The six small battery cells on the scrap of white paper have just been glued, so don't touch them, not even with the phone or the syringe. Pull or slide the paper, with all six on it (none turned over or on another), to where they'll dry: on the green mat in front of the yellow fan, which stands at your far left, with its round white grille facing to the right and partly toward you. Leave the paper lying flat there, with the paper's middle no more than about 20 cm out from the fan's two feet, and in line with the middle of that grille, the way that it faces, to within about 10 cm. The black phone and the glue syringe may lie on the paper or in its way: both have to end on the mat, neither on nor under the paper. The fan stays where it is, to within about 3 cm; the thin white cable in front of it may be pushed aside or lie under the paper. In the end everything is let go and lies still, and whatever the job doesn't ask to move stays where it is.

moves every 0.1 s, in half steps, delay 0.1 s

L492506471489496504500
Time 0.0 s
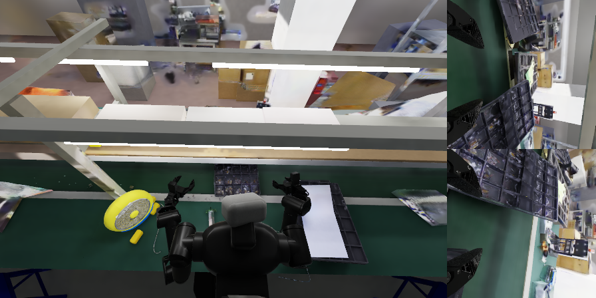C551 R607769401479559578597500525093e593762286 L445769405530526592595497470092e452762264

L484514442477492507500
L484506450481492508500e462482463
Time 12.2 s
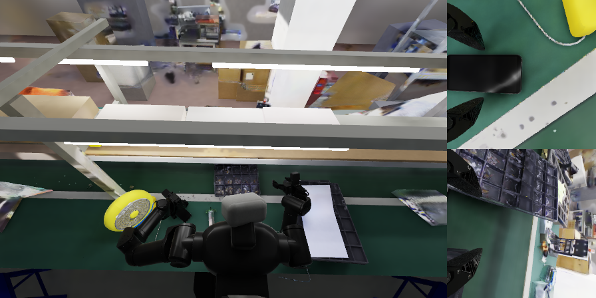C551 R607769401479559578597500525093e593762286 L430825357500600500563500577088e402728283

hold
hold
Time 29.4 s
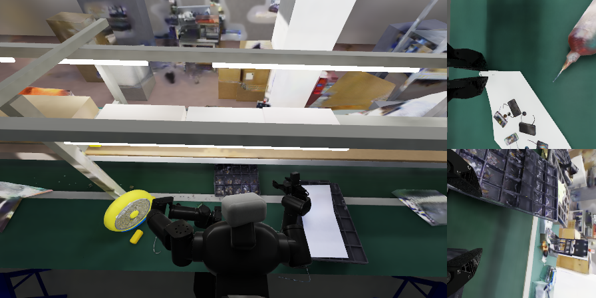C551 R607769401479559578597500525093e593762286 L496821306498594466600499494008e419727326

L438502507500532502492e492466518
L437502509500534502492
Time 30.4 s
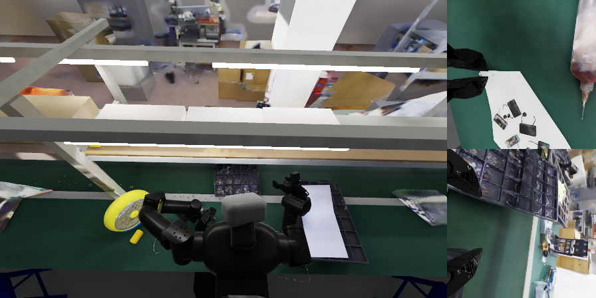C551 R607769401479559578597500525093e593762286 L465822309482594471585500447008e412716326

L450500506498512500492
L435500511500518502492
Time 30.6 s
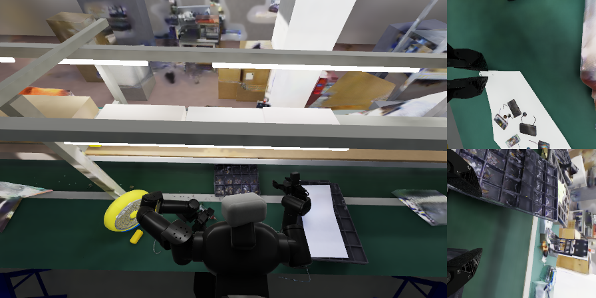C551 R607769401479559578597500525093e593762286 L461822309481594471582499443008e410714324

L445500511500512502492
L446498507500510500492
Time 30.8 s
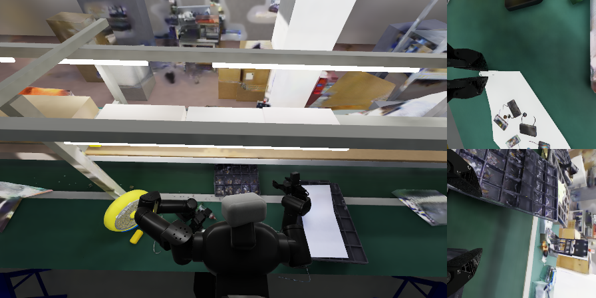C551 R607769401479559578597500525093e593762286 L454822310479594473579499438008e407712322

L433500512500514502492
L443500510500510502492
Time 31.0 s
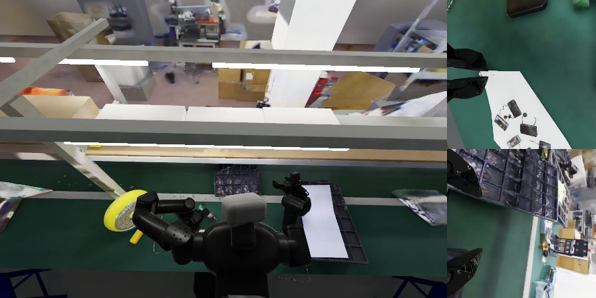C551 R607769401479559578597500525093e593762286 L449822311478594474576499435008e406711321

L443500510500510502492
L433498510500512500492
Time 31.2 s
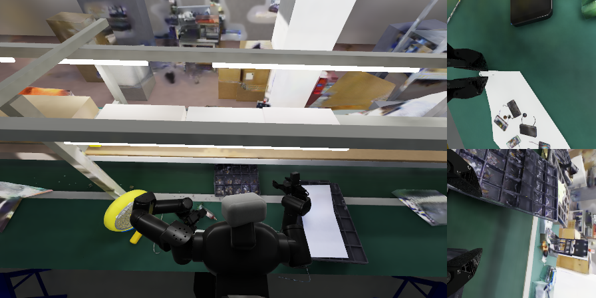C551 R607769401479559578597500525093e593762286 L443822312477594474573499432008e404709319

L443498512502508500492
L441498512502506502492
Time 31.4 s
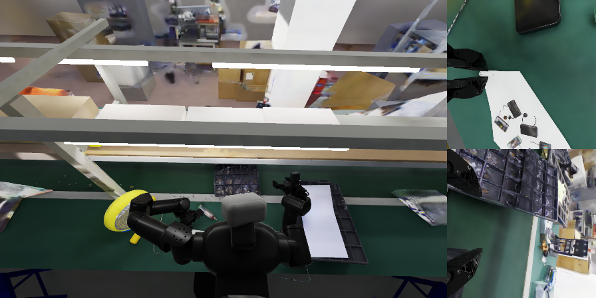C551 R607769401479559578597500525093e593762286 L435822313476594476571500429008e402707315

L435498511500510502492
L443496512500508502492
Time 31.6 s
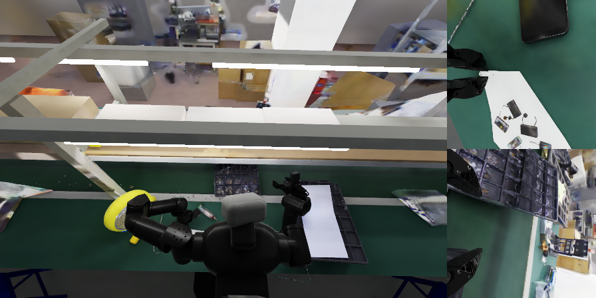C551 R607769401479559578597500525093e593762286 L430822314475594476569500427008e400706314

L443496512500506500492
L435498513500506500492
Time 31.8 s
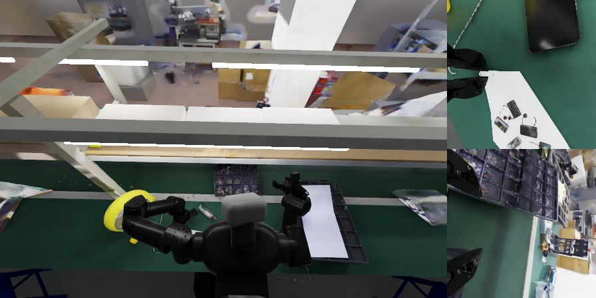C551 R607769401479559578597500525093e593762286 L425822315475594477567499426008e399704311

L443498512500504502492
L445498511500506500492
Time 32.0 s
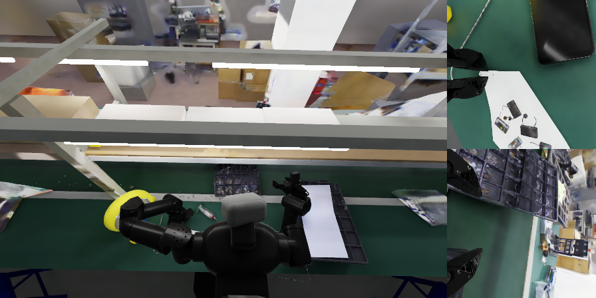C551 R607769401479559578597500525093e593762286 L418822316474594477566500425008e397703308

L435498511500506500492
L442496506500504502492
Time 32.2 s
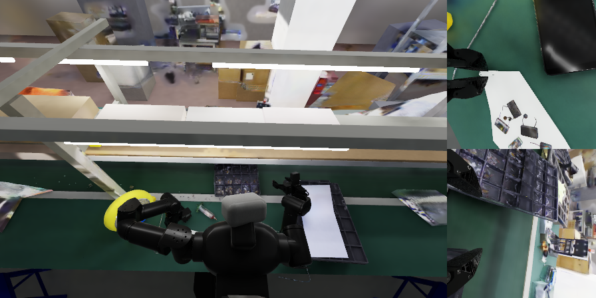C551 R607769401479559578597500525093e593762286 L412822318474594478564500423008e396701305

L442496506500504502492
L435498510500506500492
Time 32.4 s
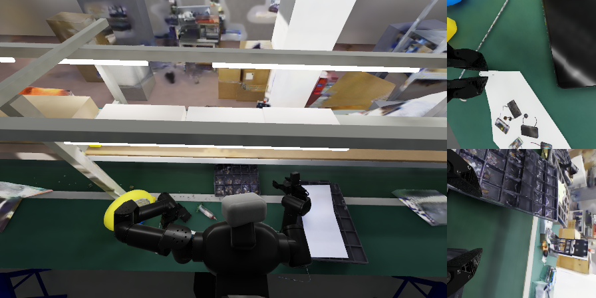C551 R607769401479559578597500525093e593762286 L404822319473594479562500422008e394700301

L444498507
L446498505
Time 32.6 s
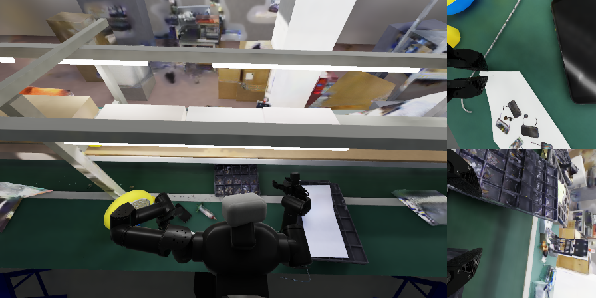C551 R607769401479559578597500525093e593762286 L398822320474594479561500421008e393699298

L441500510500502500492
L442500506500502502492
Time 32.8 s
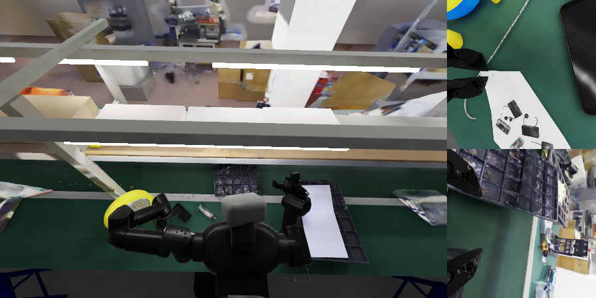C551 R607769401479559578597500525093e593762286 L394822321473594479561500420008e393698296

L467500501
L474500501
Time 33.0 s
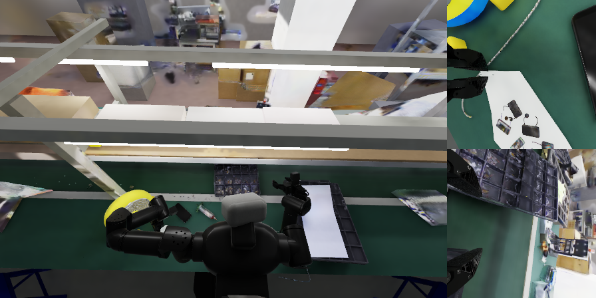C551 R607769401479559578597500525093e593762286 L390822321473594479560500420008e392698294

L471500508500502500492
L468498505
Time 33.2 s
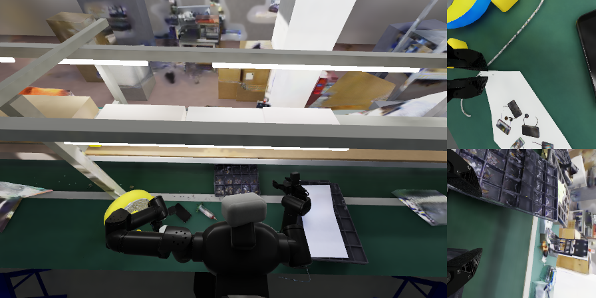C551 R607769401479559578597500525093e593762286 L387822322473594480560500420008e392697292

L476500503
L480500502
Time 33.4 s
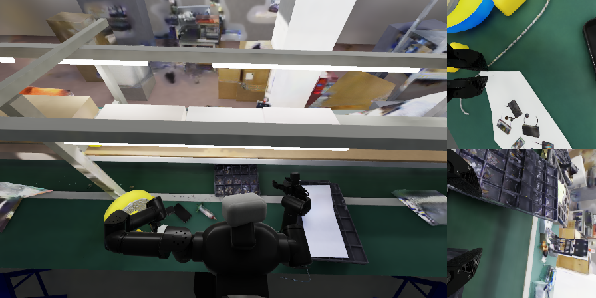C551 R607769401479559578597500525093e593762286 L385822323473594480560500420008e392697291

L480500504
L482500504
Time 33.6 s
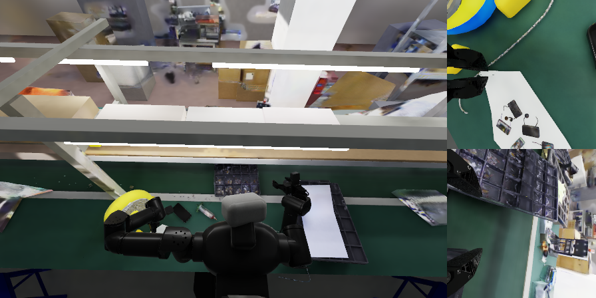C551 R607769401479559578597500525093e593762286 L384822323473594480560500420008e392697291

L482500504
L482500502500502502492
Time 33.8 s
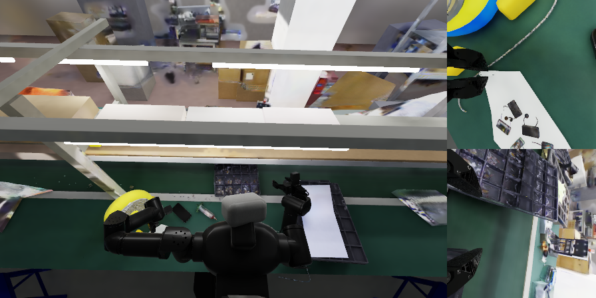C551 R607769401479559578597500525093e593762286 L382822323473594480560500420008e392697291

L488498500
L496500499
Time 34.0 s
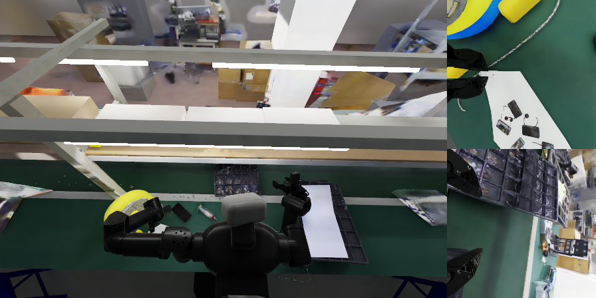C551 R607769401479559578597500525093e593762286 L381822324472594480559500419008e392697290

hold
hold
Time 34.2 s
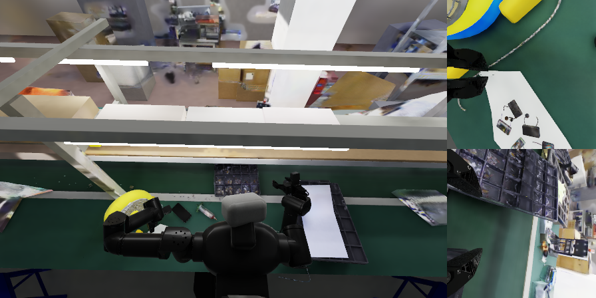C551 R607769401479559578597500525093e593762286 L381822324472594480559500419008e392697290

hold
L498500498498500500520
L498500498500500500520
L498500500500500500516
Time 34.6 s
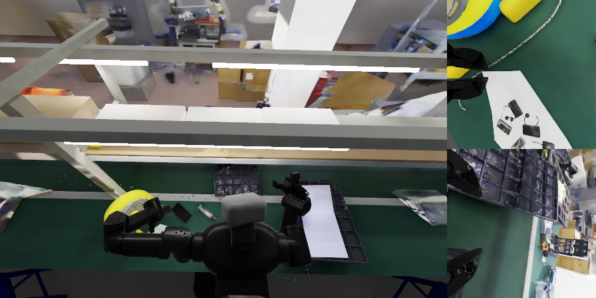C551 R607769401479559578597500525093e593762286 L381822323472594480559500419023e392697290

L500500500500500500507
hold
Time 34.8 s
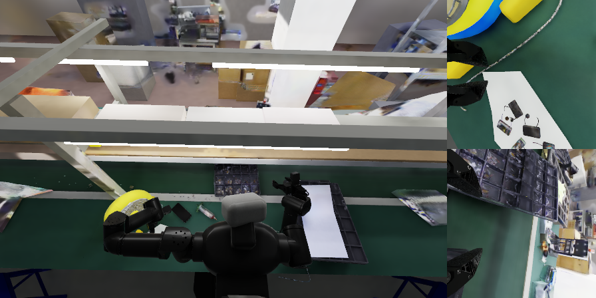C551 R607769401479559578597500525093e593762286 L380822323472594480559500419027e392697290

hold
hold
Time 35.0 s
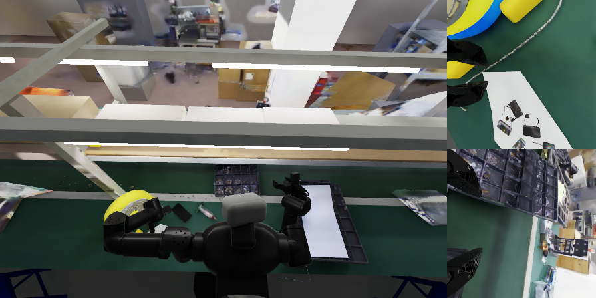C551 R607769401479559578597500525093e593762286 L380822323472594480559500419027e391697289

hold
L502464500
L504428497
L518420488502498500527
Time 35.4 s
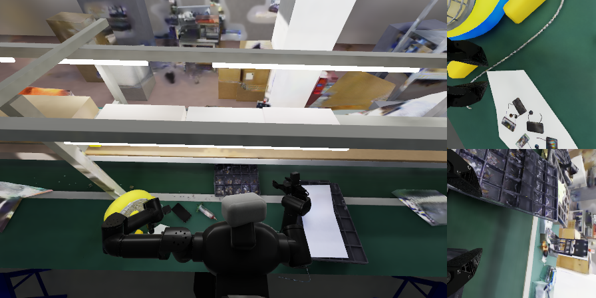C551 R607769401479559578597500525093e593762286 L381812322472594479559500419031e391695283

L532428477502500500527
L542432467502500498520
